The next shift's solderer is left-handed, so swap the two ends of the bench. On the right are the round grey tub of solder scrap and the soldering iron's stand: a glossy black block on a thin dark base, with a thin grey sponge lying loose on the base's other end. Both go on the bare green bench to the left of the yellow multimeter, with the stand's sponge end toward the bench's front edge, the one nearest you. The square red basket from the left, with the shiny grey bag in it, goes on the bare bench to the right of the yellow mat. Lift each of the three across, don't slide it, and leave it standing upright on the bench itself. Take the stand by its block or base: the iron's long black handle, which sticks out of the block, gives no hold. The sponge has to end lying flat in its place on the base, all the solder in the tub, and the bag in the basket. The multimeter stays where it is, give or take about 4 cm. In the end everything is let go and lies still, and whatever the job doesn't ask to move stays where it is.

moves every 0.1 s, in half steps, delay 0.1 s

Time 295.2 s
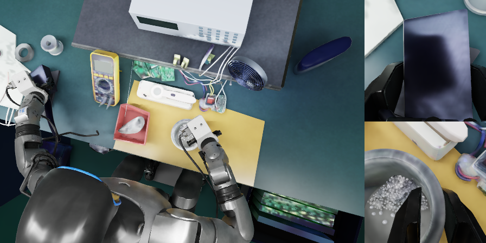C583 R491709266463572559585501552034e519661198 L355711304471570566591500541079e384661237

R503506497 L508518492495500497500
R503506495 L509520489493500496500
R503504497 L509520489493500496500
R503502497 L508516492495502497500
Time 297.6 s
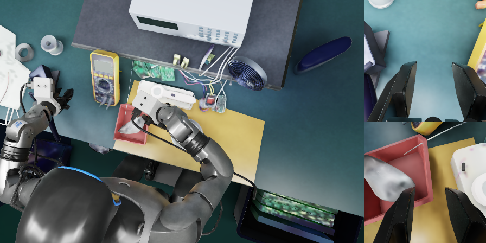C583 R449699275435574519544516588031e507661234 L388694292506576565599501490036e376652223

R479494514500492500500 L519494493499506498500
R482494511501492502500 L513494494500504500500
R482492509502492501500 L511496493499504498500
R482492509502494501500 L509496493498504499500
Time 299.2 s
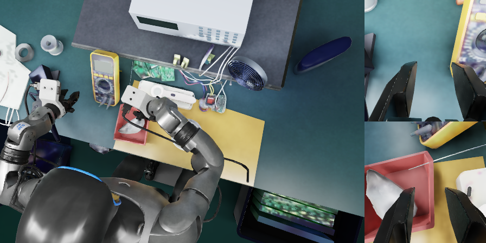C583 R443699277434574513537517591031e502659239 L393693290511576564598500483036e375651222

hold
hold
R494510502
R488522503
R480544503
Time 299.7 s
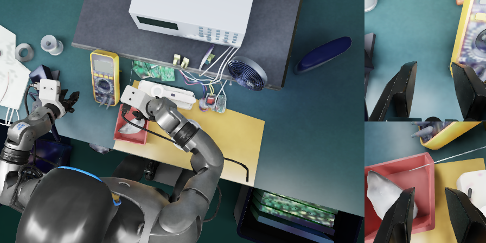C583 R442699278434573514537517591031e500659239 L393693290511576564599500483036e375651222

R475560501499502498500
R480560501
R484554502
R490540501
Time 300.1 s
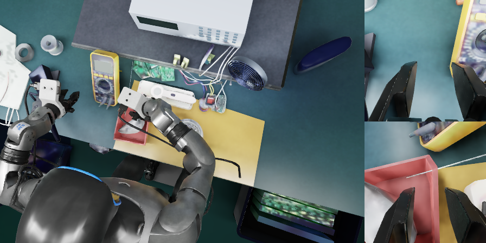C583 R437708279434573514538516591031e495661239 L393693290511576564599500483036e375651222

R493534498
R499522496499502498469
R498514494499502498469
R500508494499500498484
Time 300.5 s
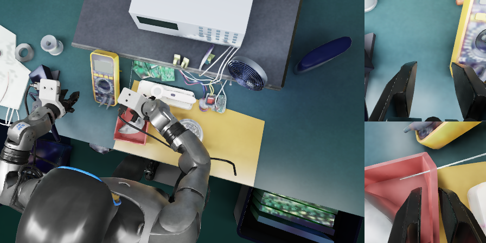C583 R437711279434574515539516591005e493662239 L393693290511576564599500483036e375651222

R498506492
R498506492
R498506492
R498490494
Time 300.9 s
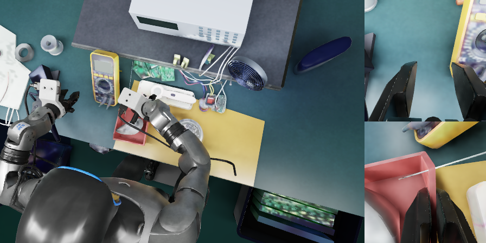C583 R437711279434574516539515591005e494662239 L393693290511576564599500483036e375651222

R500474494
R501440496
R499412502
R497416505
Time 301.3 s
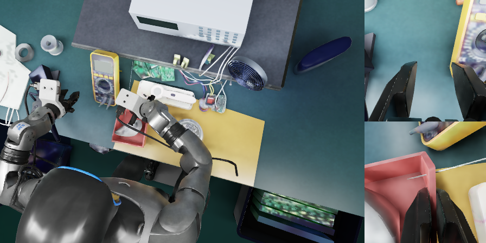C583 R437704278436575515538515591005e495661240 L393693290511576564599500483036e375651222

R498434501
R501462502
R501478504
R502488506
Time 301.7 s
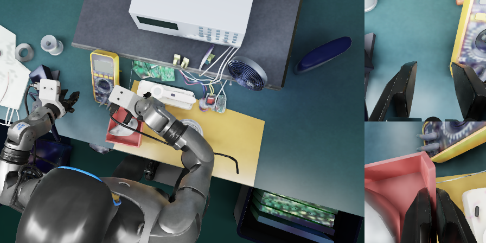C583 R436696277435575514538516591005e496659242 L393693290511576564599500483036e375651222

R502490506
R502490508
R500490508
R500494506
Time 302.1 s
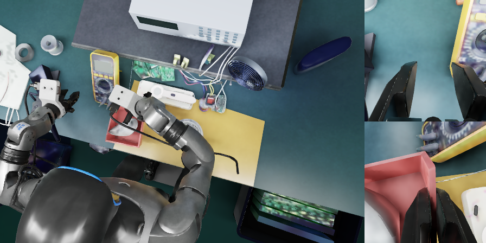C583 R436696278435575514538516591005e496658242 L393693290511576564599500483036e375651222

R501498502
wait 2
R515490500501504502497 L504500501500502500500
R529482500501508502497 L510500499500504500500
R552480494500518500497 L518500499500508500500
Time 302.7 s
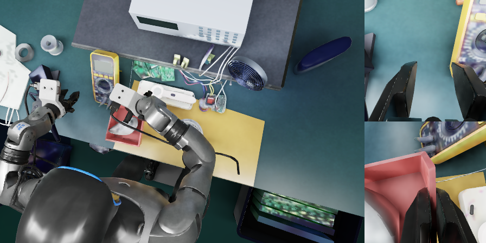C583 R440693279435574518542515590005e499659240 L394693290512576564598500482036e375651222

R567482488498524501497 L525500499500510500500
R571480487498524501496 L527500499500510500500
R573482486500524500497 L531500498498512501500
R574486484500526500497 L534500497498514501500
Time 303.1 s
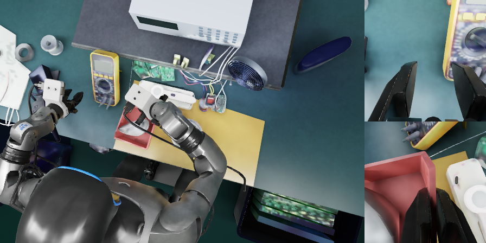C583 R451691277438574526553516583005e505661235 L398693290515576564597499477036e375651223

R580490482500530500497 L538502496498514501500
R553492488500520500497 L528504495498510501500
R553494488500520500496 L532504495498512501500
R564500483500524500497 L538504494498514501500
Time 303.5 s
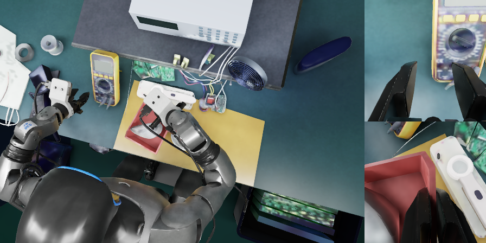C583 R464689275443574536567516573005e512663226 L404693289520576562595499470036e376652225

R581502478499530498497 L546502494498518501500
R581498478500530500497 L548504493499518502500
R581496478500530500497e535492439 L548504493499520502500
R580498476500530500497e534486437 L547506491498520501500
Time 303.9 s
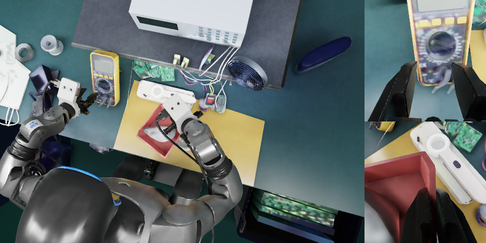C583 R478690271450574545578516560005e516663217 L411692289526575561592499462036e377653228

R577496477500530500497 L547506491496518501500
R573494478502530501497 L547506491499518502500
R579496478502530499497 L547506491499518502500
R582498475500532500497 L547508489496518501500
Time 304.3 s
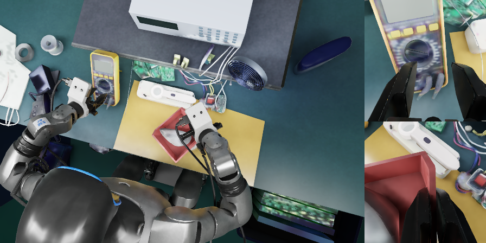C583 R491690267460574553588516544005e520661206 L419692288532575557588499452036e378654232

R580498476500532500497 L547506491499518502500
R580498474500530500497e511476441 L545508490499518502500
R582498473500530500497e509474442 L547508489499520502500
R581500471500532500497 L547506489499520502500
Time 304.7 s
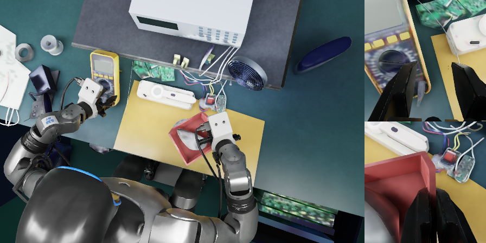C583 R506689263470575560595516527005e521659196 L427693287538575554582499443036e380656236

R577500472501532502497 L545506490499518502500
R581502469499532498497 L544506488497518503500
R585504468499534498497 L546506487499520502500
R583506469499534496497 L544508488499518502500
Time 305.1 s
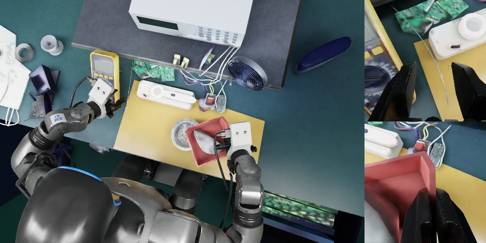C583 R518689259481573565598518509005e520656189 L435693286544575549576498435036e383658240

R584508467497534497497 L544508486499518502500
R586512464498536499497 L546506485499520502500
R579514464498534499497 L542508486499518502500
R579516462498534499497 L543508484499518502500
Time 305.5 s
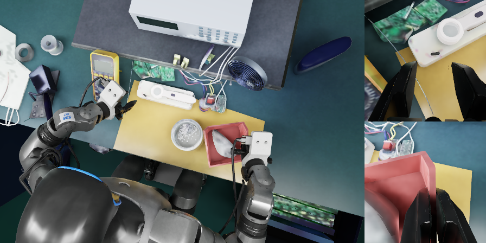C583 R531690254494573568598518490005e519656185 L443693284549575544569497427036e387660244

R581518457495536497497 L547508483499518502500
R576520458495532497497 L543506484499518502500
R575522457495534497497 L543506482499518502500
R578524452496536499497 L546506479499520502500
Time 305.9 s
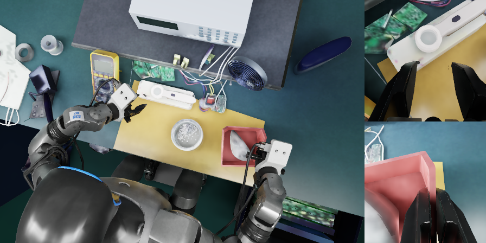C583 R545693249508573568593518469005e518656183 L452694281555575537560495420036e393663247

R570522454496534499497 L543504482499518502500
R572522453495534497497 L542506480499518502500
R576524450493536498497 L546506477498520501500
R568520454493532498497 L542506478498518501500
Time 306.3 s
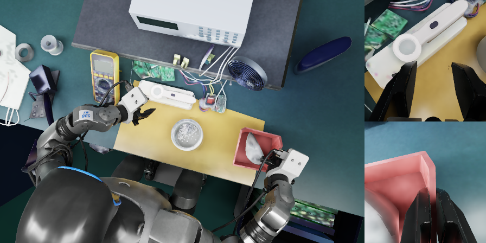C583 R555696244520573565587518453005e517657184 L459694278558575531553494415036e397664250

R570522452493534498497 L544506478499518502500
R573522449495538497497 L548506472499520502500
R564520453495532497497 L541504476499518502500
R563522451494532500497 L539506475499518502500
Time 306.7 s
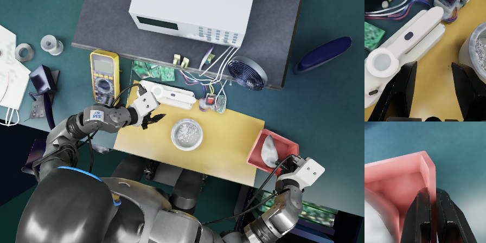C583 R566699239532573560576518437005e518658186 L467695274561575523544492411036e402666252

R565522451493532498497 L541506474498518501500
R563518451493532498497 L541504474498518501500
R550520457493526496497 L532504481501514502500
R540524464493518496497 L526502482501512502500
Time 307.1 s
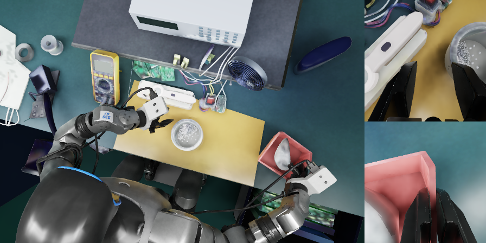C583 R575703234541574554563519425005e519659189 L473696270564575517537489408036e407666254

R531524471493514496497 L521502486501510502500
R524524473491510498497 L520500488502510501500
R518520476491506498497 L516500489502508499500
R515516477491504498497 L514498492502508499500
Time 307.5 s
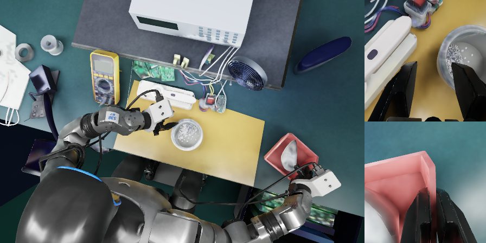C583 R579707232545574551557520420005e519659192 L476696268564576514533489406036e409667254

R515510477491504496497 L515496494502508499500
R515508479493504496497 L515498494502508501500
R515510479493504496497 L514496492502506499500
R515510479493504496497 L512498492502506499500
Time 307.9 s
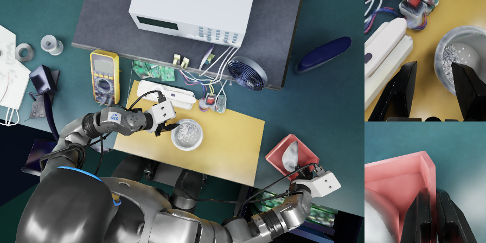C583 R581709231547574549554519418005e520659193 L477696267564576512531488406036e410667255

R510506483491500498497 L509498495502506501500
R508502483491498498497 L508498498
R506500484491498498497 L508496498
R506498486493498496497 L505496496
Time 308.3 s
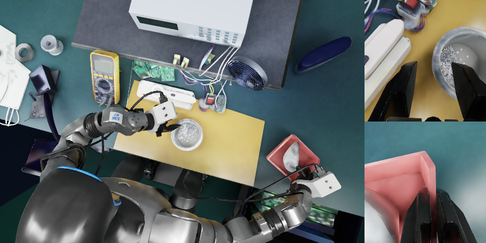C583 R581710230547574548554519418005e520659194 L478697267564576511531488406036e411667255

R506496486493498496497 L505496496
R506496486493498496497 L503496497
R503500489493500498497 L504498499
R502500493
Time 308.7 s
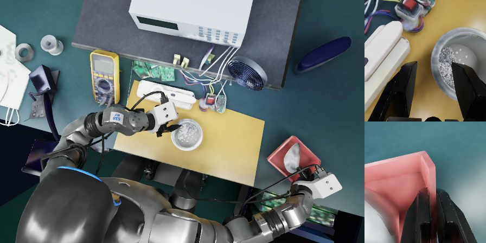C583 R582709229548574547555517418005e520659194 L478696267564576511529489405036e412666255

R501500496
R499500496
hold
hold
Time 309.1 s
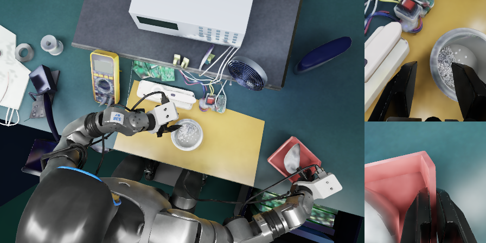C583 R582709229548575546555515418005e520659193 L478696267564576511529489405036e412666255

hold
hold
R500506500 L504510501
R502510499 L510518499
R500514500 L521534500
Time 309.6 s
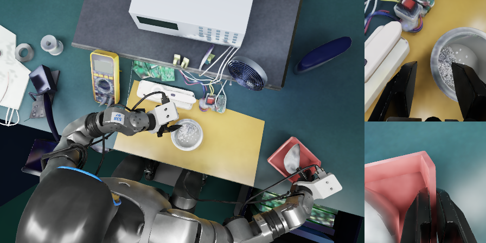C583 R582710228548575545554515417005e520659194 L479698267564576511529490405036e413667255

R501514502 L527546499
R501512502 L525548499
R497514503 L518542499
R499512502 L512532499
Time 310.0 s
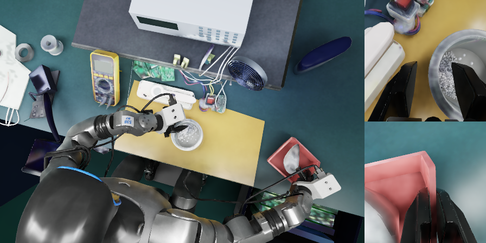C583 R582712228548575545554515417005e521659195 L483705267564576511529490405036e415668254

R497512503 L510524499
R496512501501498502524 L506514498499498498464
R494510502501498502524 L503508497499500498464
R494510500499500502516 L501502496499500498479
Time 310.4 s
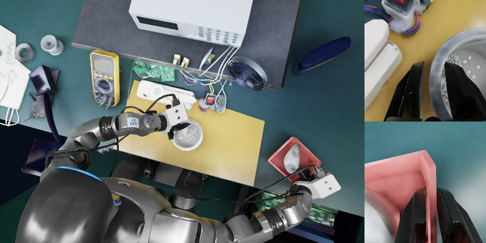C583 R582713228548575546555516418026e521659195 L485707267565576511529489405011e416669254

R497504503 L499502498500500500490
R496506501 L498504499500500500490
R496506501 L499504498500500500490
R496506501 L499502498
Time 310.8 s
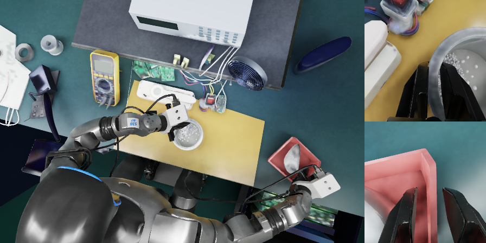C583 R582713228548575546555515418027e520659194 L485707267565575511528489405011e416669254

R495488495 L497494497
R493472491 L497484497
R492440486 L499466498
R489416484 L502448499
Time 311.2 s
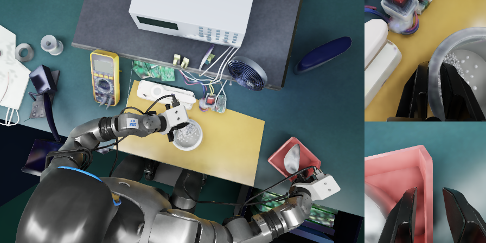C583 R581709226548576544555513417027e520658192 L484706267563577512530491405011e416668254

R491420488 L506446500
R495432495506500498500 L508454498
R500458500 L506472498
R502476501 L506482498
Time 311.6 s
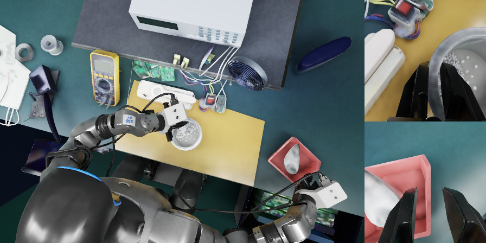C583 R579699225548575546555515418027e519657186 L484700267563577512530490405011e417668255

R504488499 L506486500
R504490499 L506488500
R504490499 L506488500
R505492496 L506488500
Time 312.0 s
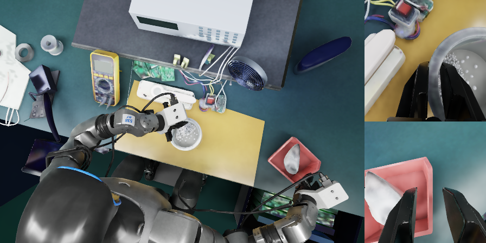C583 R579698225548575546555515418027e519656186 L484699267563577512530491405011e417668255

R503494497 L506490500
R502496499 L504494499
hold
hold
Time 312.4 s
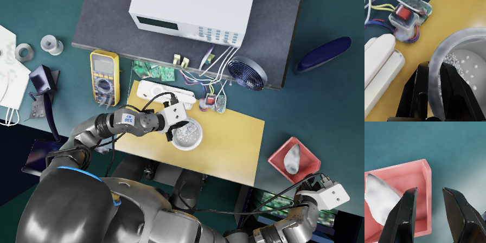C583 R580697224548574546555516418027e519656186 L485698267564576512529490405011e417667255

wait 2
L484498502
L469496507
L445492511
L428492511498498501490
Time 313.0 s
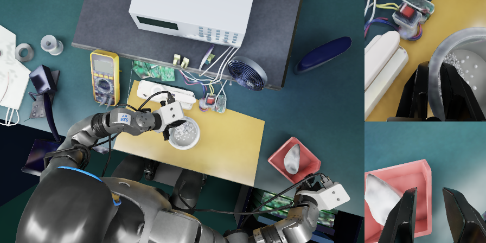C583 R580697224548574546555515418027e519656186 L480697268565575512529490405011e412666255

L428490509
L430488509
L428486511
L425486514499498498490
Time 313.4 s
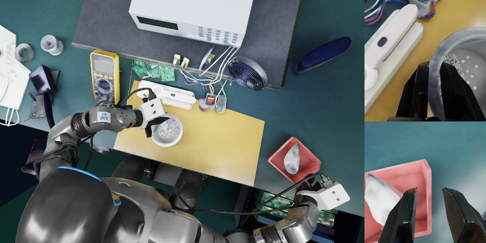C583 R580697224548574546555515418027e519656186 L464696271563576511530489405011e399662253

L449488510
L448488514
L438488517501496498490
L420492524502494499490
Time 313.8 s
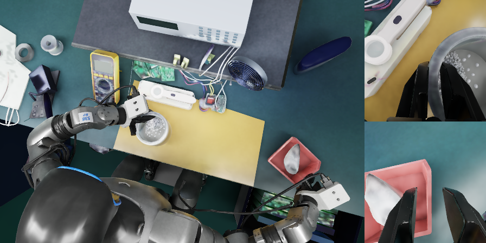C583 R580697224548574546555515418027e519656186 L454695272563576511531488406011e390657250

L447490517
L446490521503494497490
L435490522504492499490
L416494527504488501490
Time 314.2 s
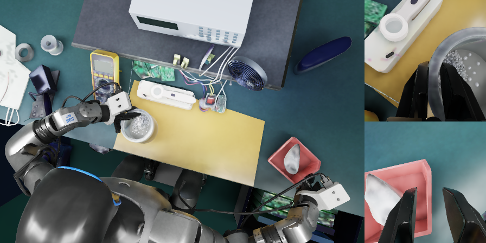C583 R580697224548574546555515418027e519656186 L443694273564576512533486407011e382650245

L440490525506492498490
L441488527506490498490
L431490527504488501490
L413494530505486503490
